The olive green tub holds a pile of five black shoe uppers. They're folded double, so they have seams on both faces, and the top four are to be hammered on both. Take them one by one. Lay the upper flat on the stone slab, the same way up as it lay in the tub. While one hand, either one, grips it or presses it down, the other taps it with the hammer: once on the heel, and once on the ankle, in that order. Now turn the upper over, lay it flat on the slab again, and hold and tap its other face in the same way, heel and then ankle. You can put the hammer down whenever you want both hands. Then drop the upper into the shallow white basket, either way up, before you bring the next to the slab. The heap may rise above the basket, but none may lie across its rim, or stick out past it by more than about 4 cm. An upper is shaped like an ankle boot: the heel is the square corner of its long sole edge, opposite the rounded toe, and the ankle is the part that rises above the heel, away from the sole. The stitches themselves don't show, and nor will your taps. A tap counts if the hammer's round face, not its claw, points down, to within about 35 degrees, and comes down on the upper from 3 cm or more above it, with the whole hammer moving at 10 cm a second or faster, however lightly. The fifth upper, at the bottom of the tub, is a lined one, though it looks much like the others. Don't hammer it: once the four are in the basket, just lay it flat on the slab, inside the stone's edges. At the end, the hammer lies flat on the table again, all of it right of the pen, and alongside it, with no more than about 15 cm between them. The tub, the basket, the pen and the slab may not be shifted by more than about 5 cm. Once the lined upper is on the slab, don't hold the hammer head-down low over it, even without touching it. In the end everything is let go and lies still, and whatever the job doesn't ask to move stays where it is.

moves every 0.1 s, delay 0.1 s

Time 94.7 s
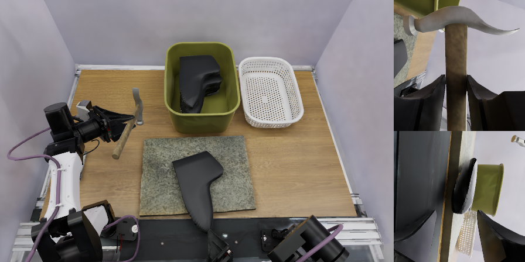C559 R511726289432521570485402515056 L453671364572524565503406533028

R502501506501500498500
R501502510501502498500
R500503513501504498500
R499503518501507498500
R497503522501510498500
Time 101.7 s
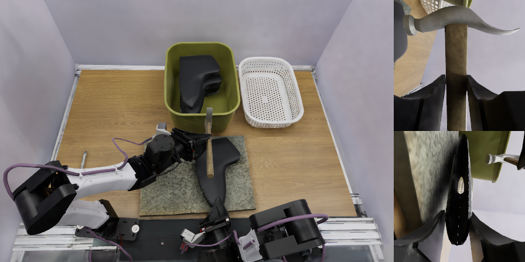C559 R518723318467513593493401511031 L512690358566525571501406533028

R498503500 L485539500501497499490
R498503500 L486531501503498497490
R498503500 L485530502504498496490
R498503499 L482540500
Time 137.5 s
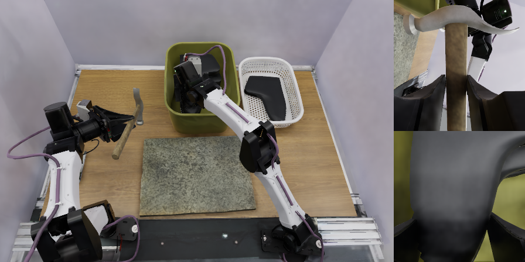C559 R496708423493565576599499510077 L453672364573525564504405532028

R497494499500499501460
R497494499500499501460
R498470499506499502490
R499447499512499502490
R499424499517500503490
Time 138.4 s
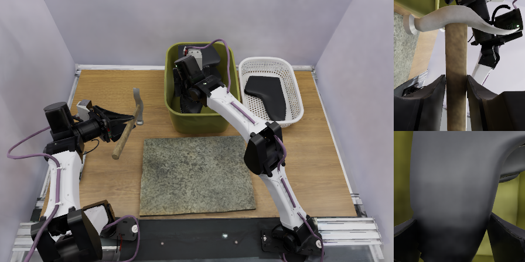C559 R496695421490558581599499513077 L453672364573525564504405532028

R501417502522502504490
R501428501519502503490
R502426489519501505490
R504428478519501506490
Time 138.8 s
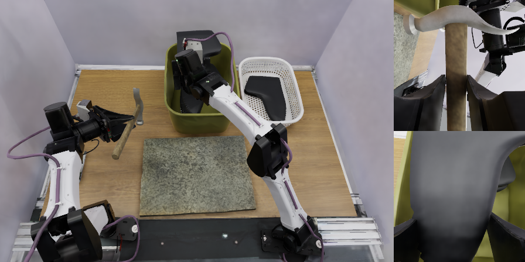C559 R496683421490549586599497514077 L453672364573525564504405532028

R505440467516500505490
R504446463515500506490
R501454463513500507490
R503464464511500507490
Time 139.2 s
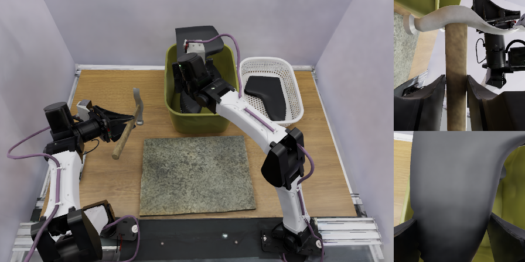C559 R497674410487544589599496517077 L453672364573525564504405532028

R504471464510500506490
R504474464509501506490
R504472463509501506490
R503470463509501507490
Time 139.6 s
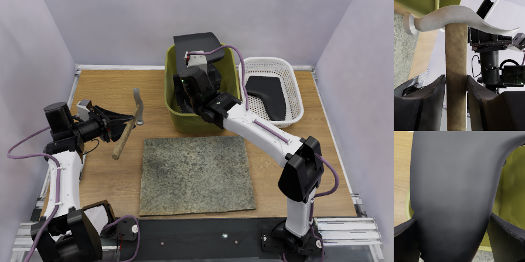C559 R498673397484543589598494520077 L453672364573525564504405532028

R504472462509501508490
R505474462508501508490
R506476463507502508490
R505478463507502508490
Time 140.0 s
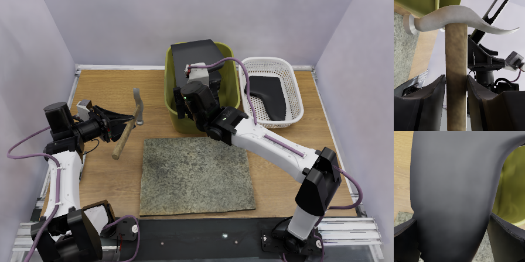C559 R499671384480541589597494524077 L453672364573525564504405532028

R505480463506502507490
R506483462506502507490
R506484463505502506490
R508486462505502506490
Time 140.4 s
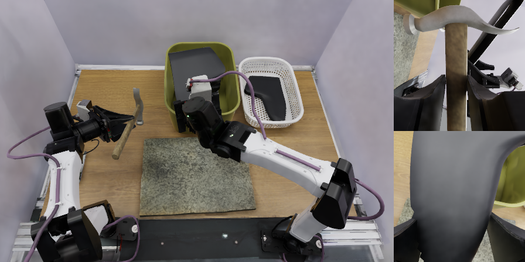C559 R499669371476539589596496528077 L453672364573525564504405532028

R509487462504503505490
R510490461504503504490
R511493461503503503490
R512496461502503503490
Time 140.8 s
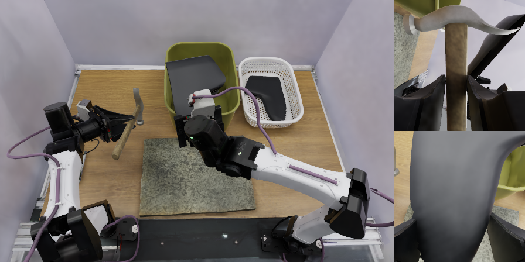C559 R499666358472537589595498531077 L453672364573525564504405532028

R513499462502503502490
R513502463501504501490
R514507464501504501490
R514512465500504500490
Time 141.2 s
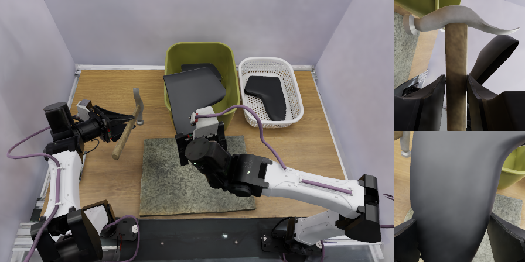C559 R499666344468536587594499535077 L453672364573525564504405532028

R515519467499504499490
R514521470499505499490
R513526474498505499490
R514530477498505499490
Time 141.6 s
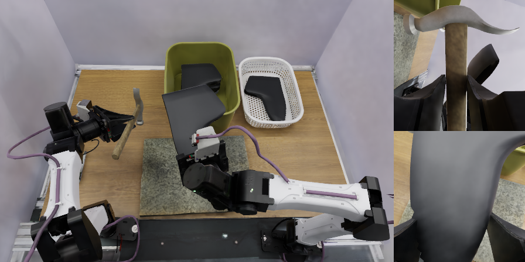C559 R500672333466540585593499538077 L453672364573525564504405532028

R513533481498505499490
R513534484498505499490
R511534488498505499490
R509536490497505499490
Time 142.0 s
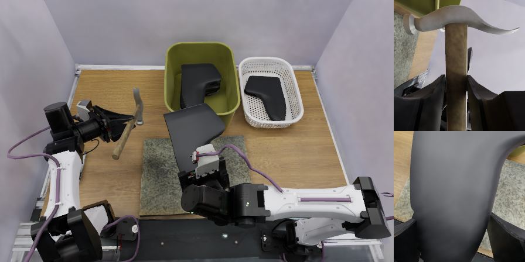C559 R502683325466546582592499539077 L453672364573525564504405532028

R508538491497505499490
R505541490496504498490
R503545489496503497490
R501547488495502497490
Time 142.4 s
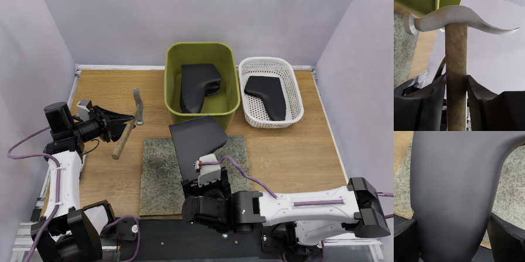C559 R504693322469551581593499536077 L453672364573525564504405532028

R500546487495502498490
R499544487495501500490
R498543488496501501490
R499541490496501501490
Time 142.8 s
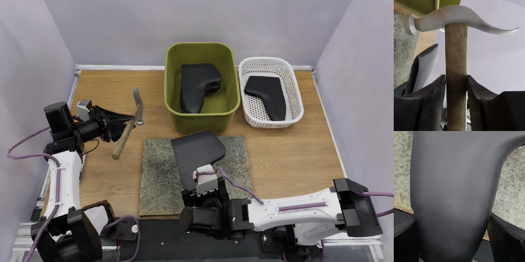C559 R505707318472557577593497537077 L453672364573525564504405532028

R498529494
R497525496
R496521498
R498522499501502501490
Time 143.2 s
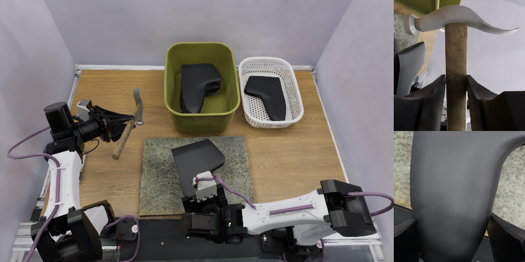C559 R505716315472561574593498537077 L453672364573525564504405532028

R499518500
R499514501
R500513501502502501490
R501514502503502500490
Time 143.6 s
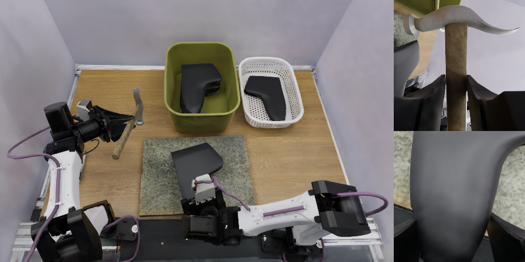C559 R504720315471562573593499537077 L453672364573525564504405532028

R503516502503501500490
R502515502503501500490
R502514502503501500490
R501510502503501500490
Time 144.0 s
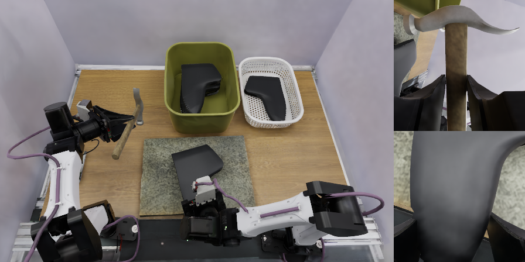C559 R505723315471562573593500536077 L453672364573525564504405532028

R501508502503501499490
R502506502503501499490
R503505502503501499490
R503505502503501499490
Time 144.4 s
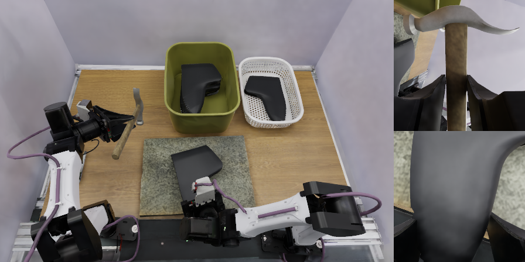C559 R504724315471561573593500536077 L453672364573525564504405532028

R503505502503501499490
R504504502503501499490
R503502503503501499490
R502499504503502500490
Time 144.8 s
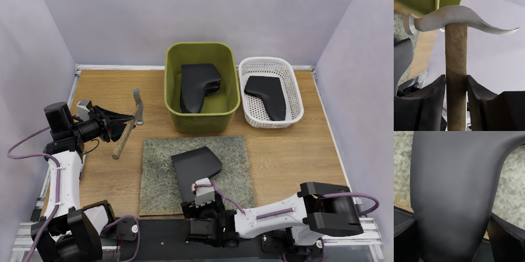C559 R505726314471562573593499537077 L453672364573525564504405532028

R501497504503502500490
R501497503
R500497502
R500498501
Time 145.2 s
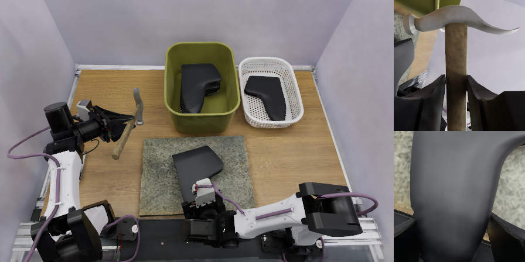C559 R505726315472560575593498536077 L453672364573525564504405532028

hold
hold
hold
R499499500499500500514
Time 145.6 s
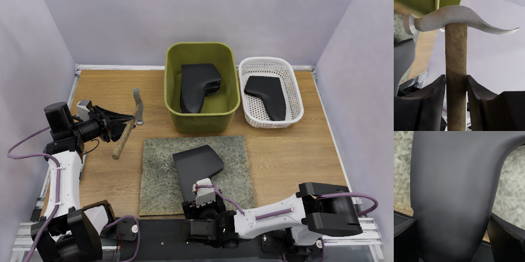C559 R505726315472559576594498535077 L453672364573525564504405532028

R500499500499500500509
R499499500499500500509
hold
hold
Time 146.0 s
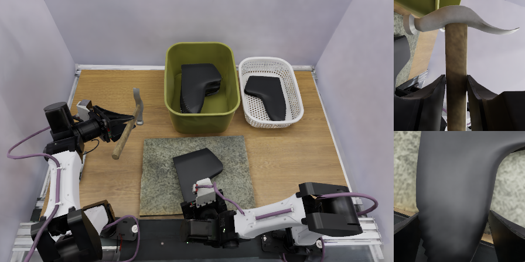C559 R505726315473559576594498535085 L453672364573525564504405532028

hold
hold
R503496487504495496500
R508492476509491491500
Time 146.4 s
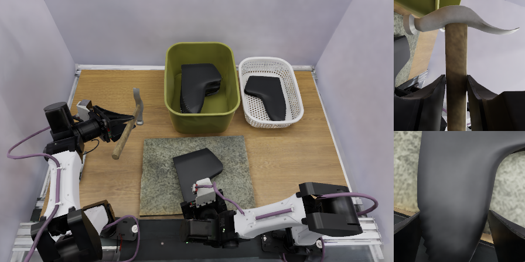C559 R505725315473559576594498535085 L453672364573525564504405532028

R513488468513487487500
R516486467516487484500
R519488476518488483500
R519491483519489482500
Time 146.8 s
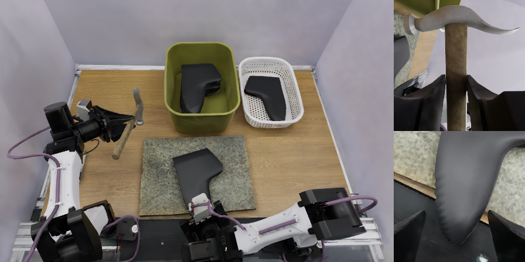C559 R506722304467555577587485548085 L453672364573525564504405532028

R519495488520489481470
R517496491520488481470
R514495492520487481478
R512494493520487481500
